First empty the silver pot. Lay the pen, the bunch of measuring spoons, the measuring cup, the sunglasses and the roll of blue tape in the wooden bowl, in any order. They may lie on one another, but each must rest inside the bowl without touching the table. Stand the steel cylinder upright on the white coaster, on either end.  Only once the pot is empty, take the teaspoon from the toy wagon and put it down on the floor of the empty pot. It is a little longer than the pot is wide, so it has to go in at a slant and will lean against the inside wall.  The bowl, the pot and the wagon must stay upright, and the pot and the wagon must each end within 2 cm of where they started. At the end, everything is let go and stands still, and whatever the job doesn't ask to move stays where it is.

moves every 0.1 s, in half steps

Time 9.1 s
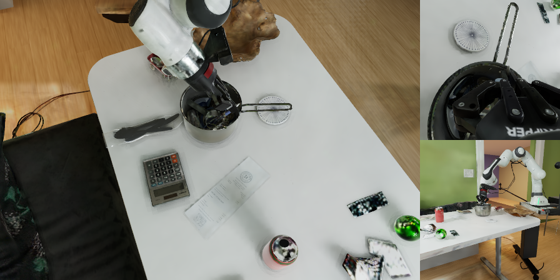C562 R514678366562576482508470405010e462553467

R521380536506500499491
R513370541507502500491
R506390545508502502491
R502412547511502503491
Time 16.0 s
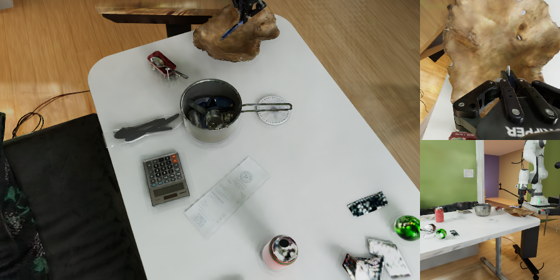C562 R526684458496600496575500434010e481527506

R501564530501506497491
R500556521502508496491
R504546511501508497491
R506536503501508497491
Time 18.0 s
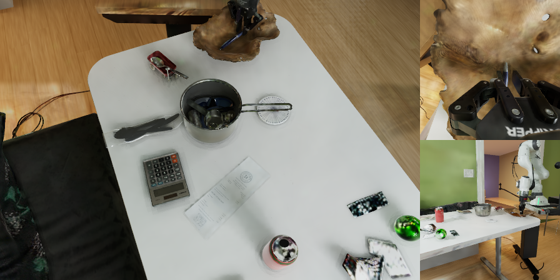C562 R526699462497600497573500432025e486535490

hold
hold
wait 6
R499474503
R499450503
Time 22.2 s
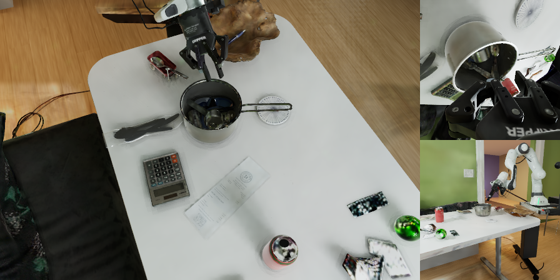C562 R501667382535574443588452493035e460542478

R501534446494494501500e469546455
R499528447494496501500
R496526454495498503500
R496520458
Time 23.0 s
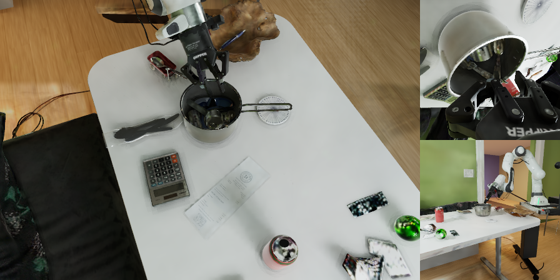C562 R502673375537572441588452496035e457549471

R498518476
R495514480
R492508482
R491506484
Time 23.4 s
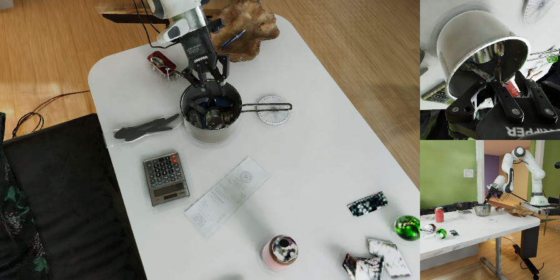C562 R502674374537572441588452496035e457551470

R492504486
R492504486
R495504487
R496506493
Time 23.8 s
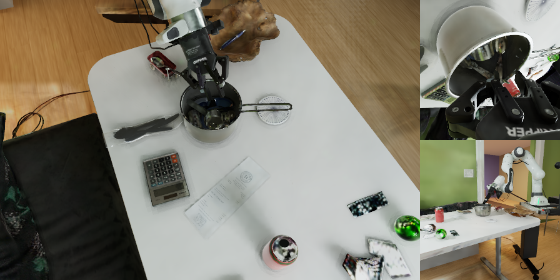C562 R502674373536572441588452496035e456551470

R498506497
hold
hold
hold
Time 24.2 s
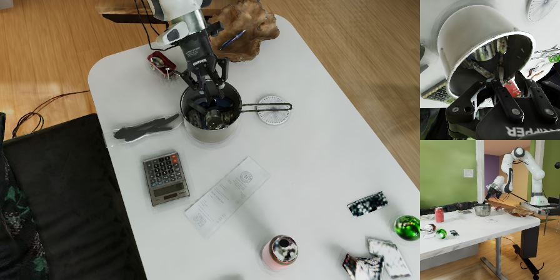C562 R501675372536572441588453496035e455552469

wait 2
R506514490
R510528478
R519544466
R527554459
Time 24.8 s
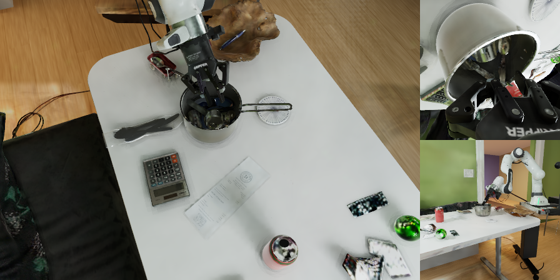C562 R502678370536573442588453496035e456554467

R530556457e509562455
R528556456e508562458
R523546461
R521538465
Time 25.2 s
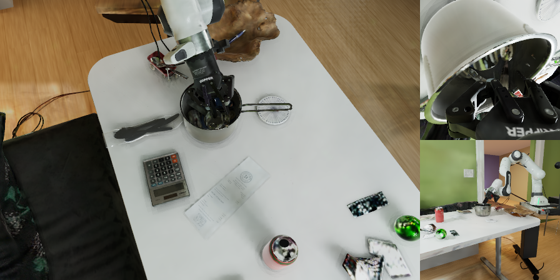C562 R505684365536573442588453496035e456561462

R518532471
R515526475
R510520482
R507512489
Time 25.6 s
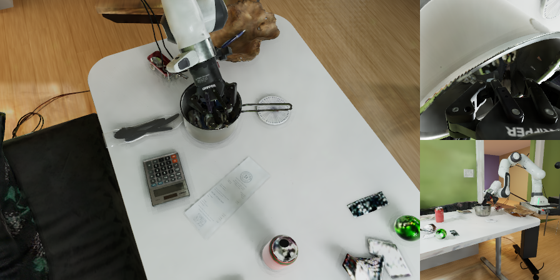C562 R507688362536573441588453496035e457565460

R505508493
R502506496
R503504498
R504504500
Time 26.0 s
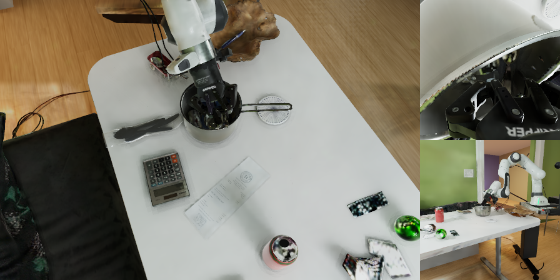C562 R508688361536572441588453496035e457566459

R502504499500500500466
R500504500500500500466
R497504499500500500469
R496502500500500500480
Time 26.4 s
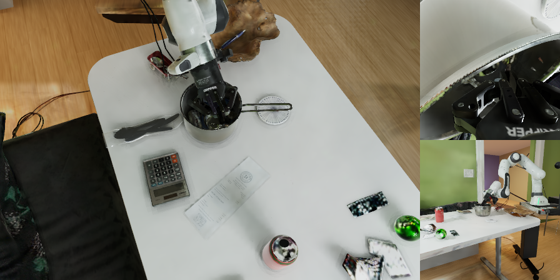C562 R508688361536572441588453496012e457566459

R498502501500500500488
R498502501500500500489
R498502501500500500489
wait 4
R495490512
R493478523
R491466524
R488454528
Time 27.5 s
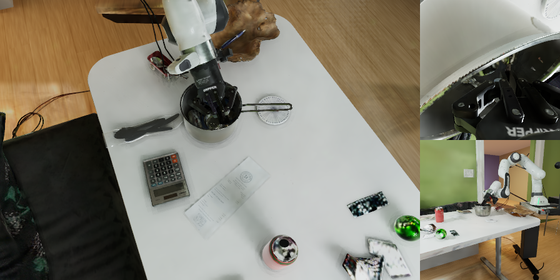C562 R508688361536572441588453496012e457566459

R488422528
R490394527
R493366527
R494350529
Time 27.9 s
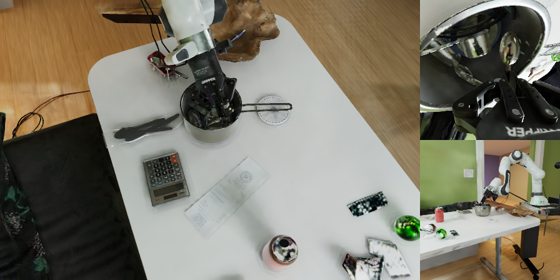C562 R507677361537571440588453498012e456559464

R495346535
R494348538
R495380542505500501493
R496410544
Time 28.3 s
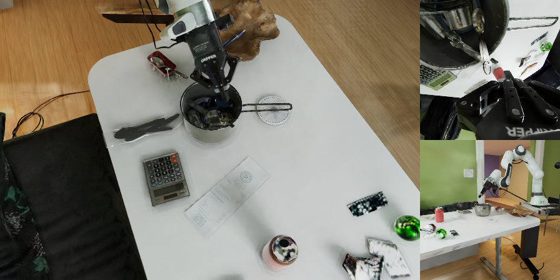C562 R507657361537571440588452498001e452547474

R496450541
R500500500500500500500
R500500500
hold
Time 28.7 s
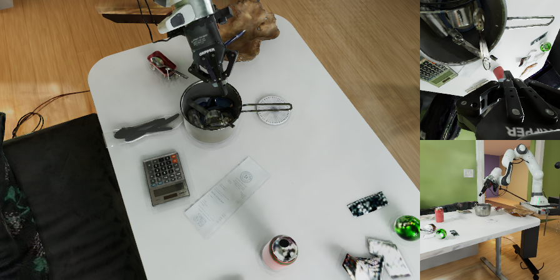C562 R506655362536572441588453498001e451545477

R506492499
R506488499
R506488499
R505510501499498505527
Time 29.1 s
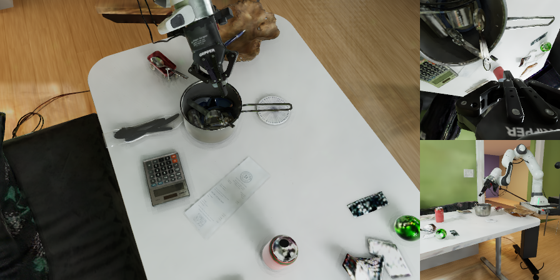C562 R506656362536572441588453498002e452545476

R506530506499496514527
R506554510500492523523
R507566512498490529514
R507568512496490533500
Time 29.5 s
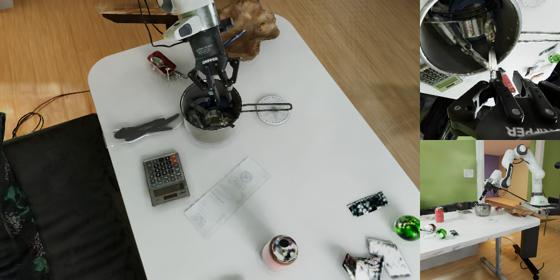C562 R506666364530577443593464500027e460546473

R504570511494490534500
R506566503496490528500
R508566498494492522500
R506560483495494512500
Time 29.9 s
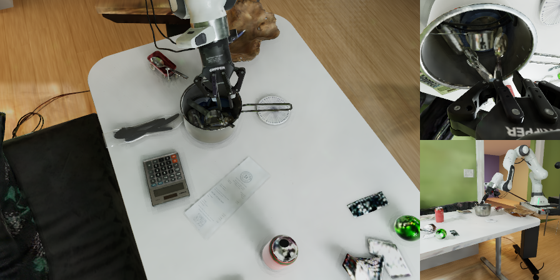C562 R508675365521580444597477503028e474548471

R503556470495496507500
R503546466495498503500
R503538466
R506530471
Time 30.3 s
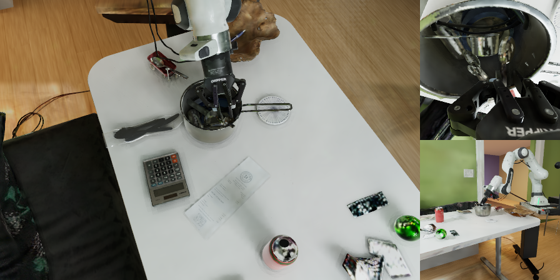C562 R508683362519581444598480504028e478554467

R509526476
R506518483
R505510488
R505504493
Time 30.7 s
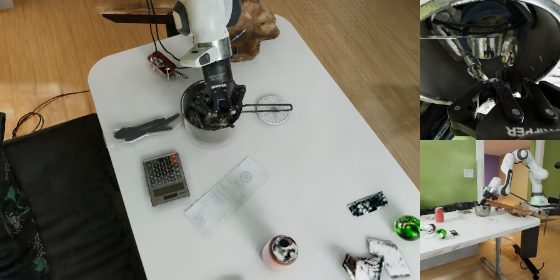C562 R508685360518581444598480504028e478557465

R506500494
R507500496
R507500496
R507500496496498498473
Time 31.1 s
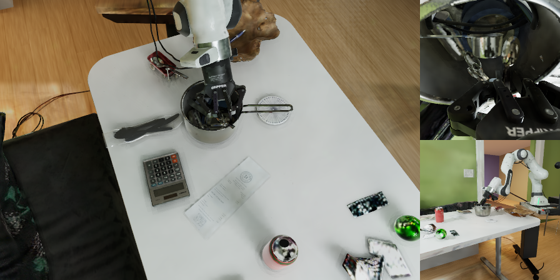C562 R508685359519580443598480505026e479558464

R508500498499498498473
R506500499499498498476
R503500501500500500487
R499502503502500499489
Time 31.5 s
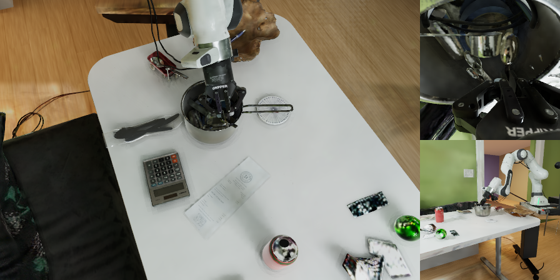C562 R509685359519580443598480505012e479558464

R499502503502500499489
R499502503502500499489
hold
hold
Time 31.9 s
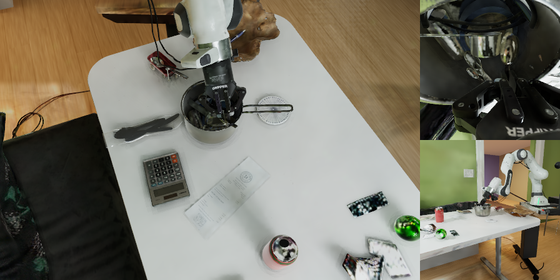C562 R509685359520580443598480505012e478558464

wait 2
R496490514
R493478527
R492466530
R491454533
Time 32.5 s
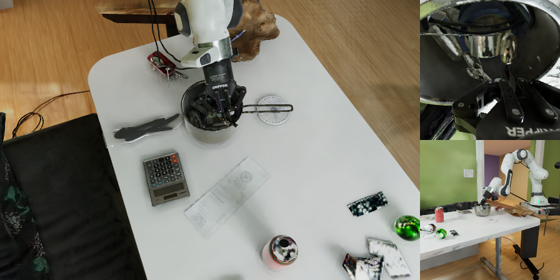C562 R509685360520580443598479505012e478557465

R489422532
R487396529
R485372530
R483358533
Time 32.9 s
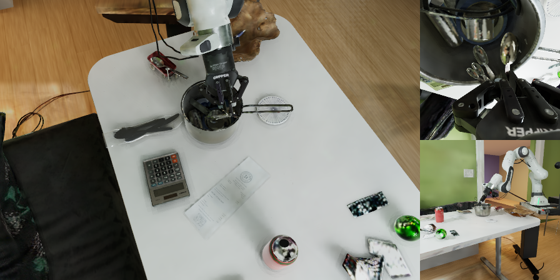C562 R510673360521578442597478506012e475551470

R483352538505500504490
R484354540505502504490
R483382542505502504490
R483412542506504503490
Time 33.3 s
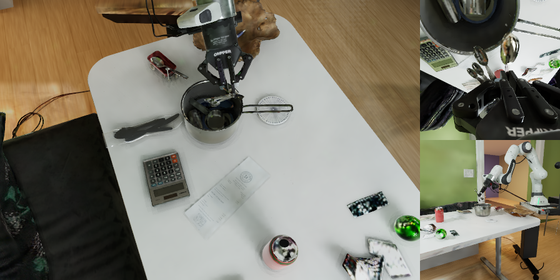C562 R510654360522578441597479508012e471540479

R482450541506504503490
R484476535506504503490
R485490530505506501490
R486494524505506501490
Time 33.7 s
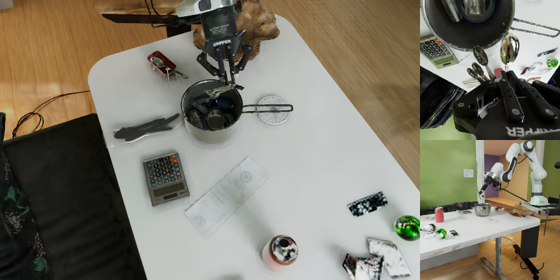C562 R510650363521579442598479508012e469537484

R487492521504506502490
R488490519503506501490
R487488517503506501490
R489490513
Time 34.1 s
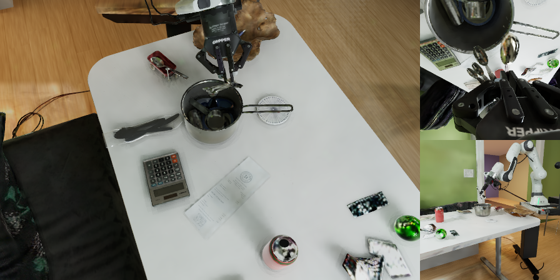C562 R509650364520579443598479506012e469536485

R493492509
R495496503
hold
R503504498
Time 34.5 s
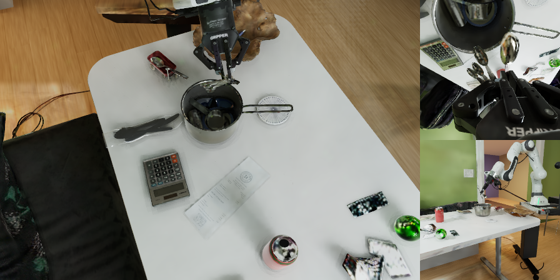C562 R507648366519580443598480505012e469535487

R505504497
R505504497
R504504495
R501504495
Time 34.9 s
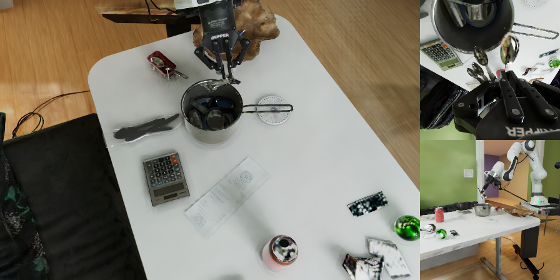C562 R508649366519580443598480505012e469535487

R501502495
R501502495
R501502495
R501502495
R501502495
R501502495
R501502495
R501500495
R501500495
R501500497
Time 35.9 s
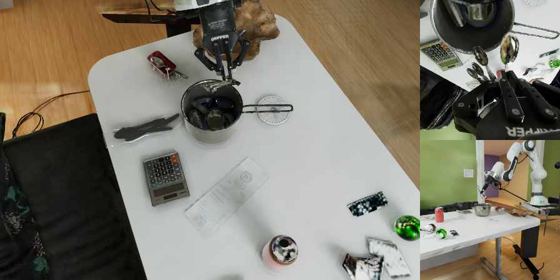C562 R508649365519580443598480505012e469535486

R501500497
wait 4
R504496523506504499490
R507494547515512498490
R511492577523520496490
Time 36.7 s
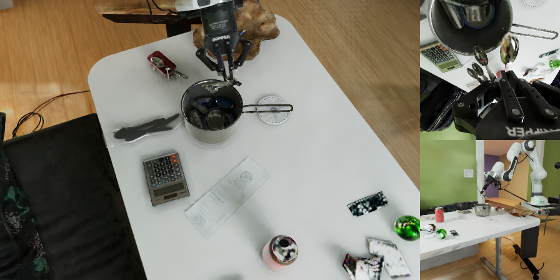C562 R509650366519581445598478502012e470535487

R511486602530526496490
R506478610530524496490
R503476619531526498490
R497480625534528499490
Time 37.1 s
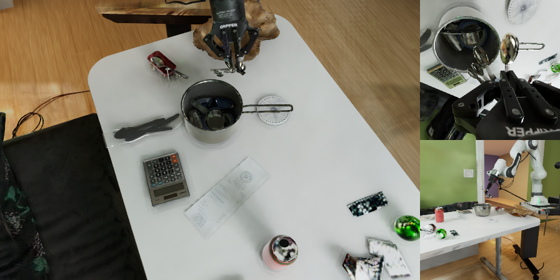C562 R513649377517588455596475488012e471531494

R494484617531526501490
R495492619531528498490
R496500620533530497490
R495504610530528499490
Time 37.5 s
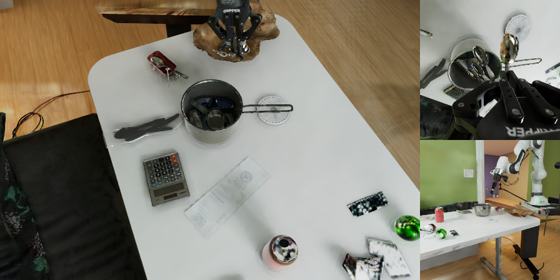C562 R514649391514593467593476473012e473527503

R497512610530528499490
R500520611531528498490
R502520603528526497490
R505526604530526496490
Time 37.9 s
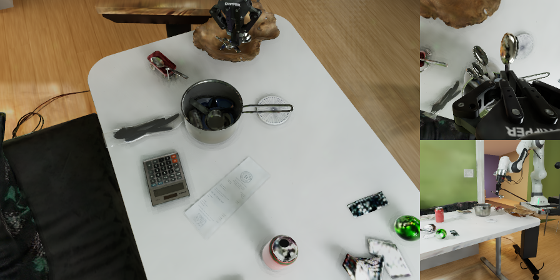C562 R515653403512597479589480459012e475525507

R505532604530528496490
R507532598528526497490
R508536600531528498490
R509538602531528498490
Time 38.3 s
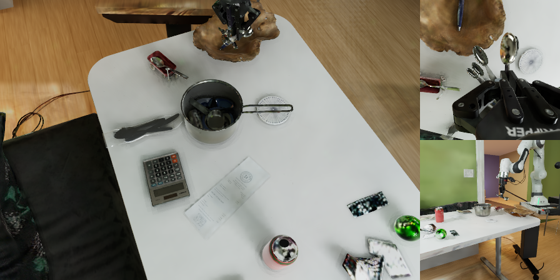C562 R516659415513599492583485446012e475525508

R509534594528526497490
R510538596530528496490
R512542600532528495490
R513542594530526496490
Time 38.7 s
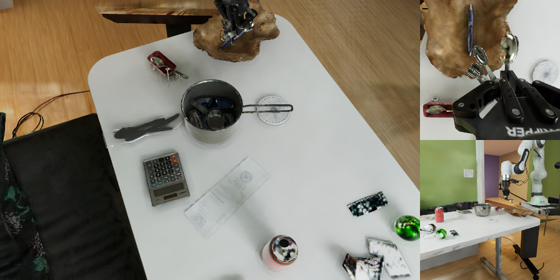C562 R517665426515599504575492434012e476525508

R516544595532526495490
R517548597534528494490
R518544589532526495490
R516552586530524496490
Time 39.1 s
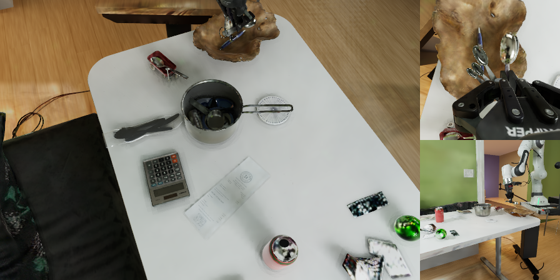C562 R519672438518597516566500425012e476526505

R516560583527524495490
R516554574524520498490
R514562559517514497490
R512562544509510499490
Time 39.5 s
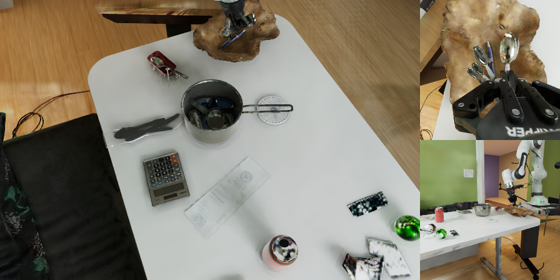C562 R520681446521595525561507421012e475529499

R513562534504508500490
R511556531502506499490
R510548524
R507540519
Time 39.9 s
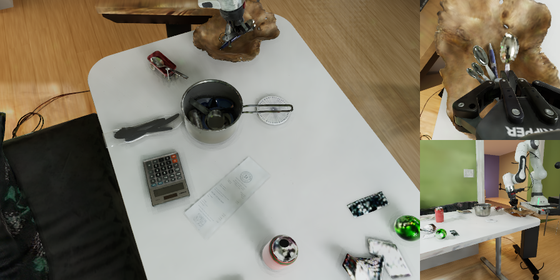C562 R521689449522594526559508420012e475532492

R505532516
R504526514
R503518512
R502516511
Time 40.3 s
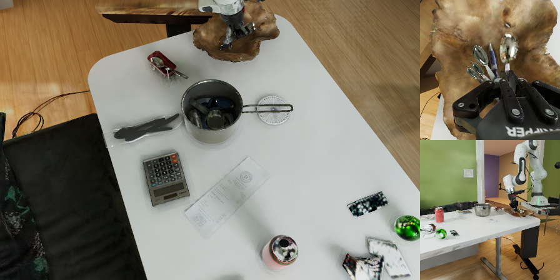C562 R521692450523594526559508419012e475534488

R501518509
R501520509
R500520507
R500514507
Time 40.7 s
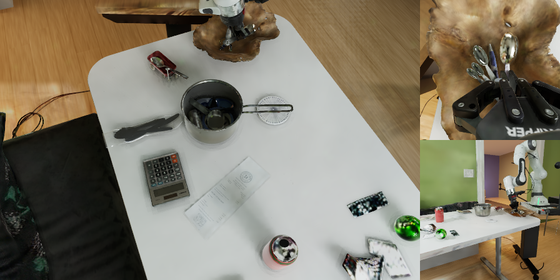C562 R522695451523594525558507419012e475535487

R499510505
R498504504499500503515
R497502502499500503515
R497502502499500503515
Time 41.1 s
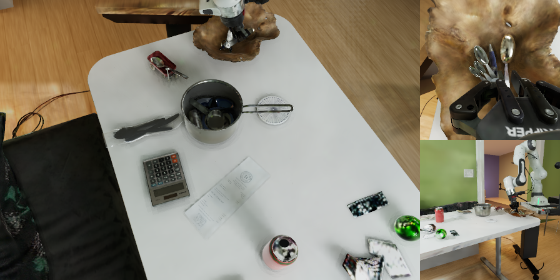C562 R522695451523594525558508419024e475536486

R498502504499500503505
R498502504
R498502504
hold
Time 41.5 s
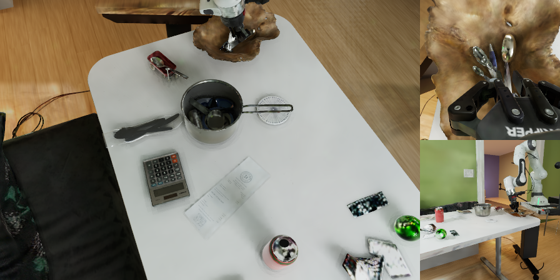C562 R522695451522594525559508419027e476536486

R498500504
R498500504
R498500504
hold
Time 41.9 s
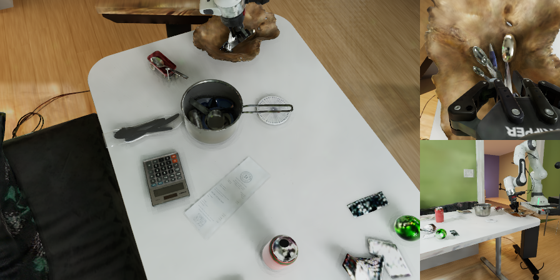C562 R522696451522594525558508419027e476536486

hold
hold
hold
hold
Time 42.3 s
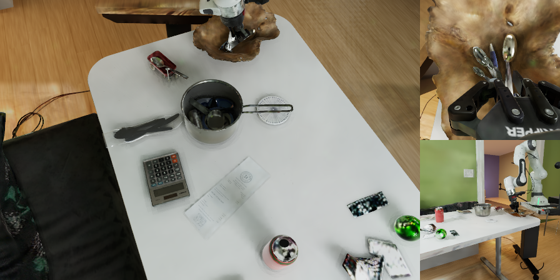C562 R522696451522594525558508419027e476536486

R498474497
R495450496
R494414490498496501500
R492384491498494501500
R485364470491480501500
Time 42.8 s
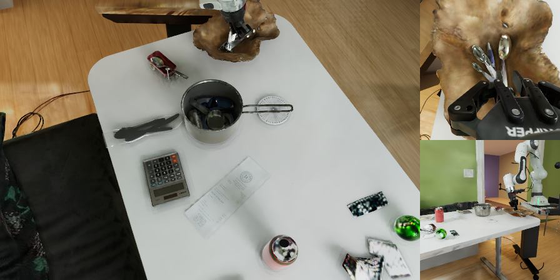C562 R521688448521595524560507420027e476532493

R478356450483468503500
R473378435479462503538
R471406427480458502538
R472434433485462502534
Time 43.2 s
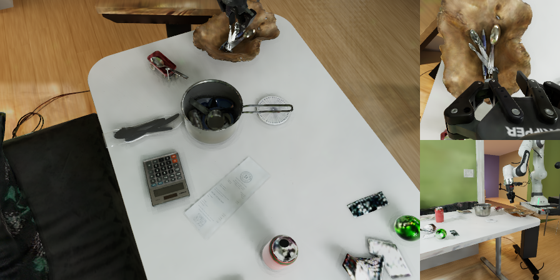C562 R519671438515598514571499430044e476526507

R473462426487462501525
R473480418488462500515
R472490410488462500506
R475496401488462500500
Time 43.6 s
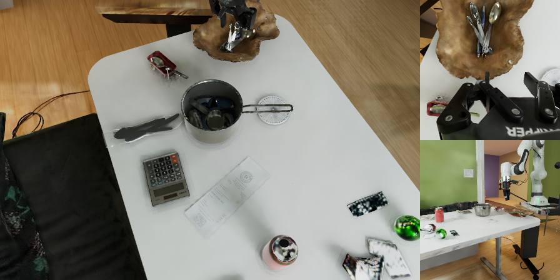C562 R514667427511599507582496442065e475526507

R478504395488462500500
R480506391487462498500
R481510388486462496500
R480510387485462497500
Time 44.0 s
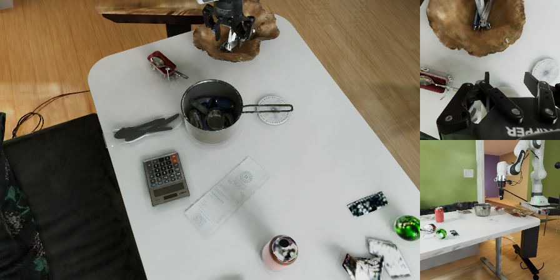C562 R510666413508600501590493457065e473528500

R478510388485462497500
R478508388486462499500
R477508386486462499500
R477508386484462500500
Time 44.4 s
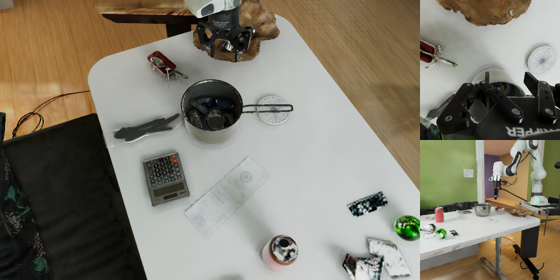C562 R507665399507599493596491473065e471531493

R476510384484462500500
R474512385484462500500
R475512387484462500500
R475528390484464500500
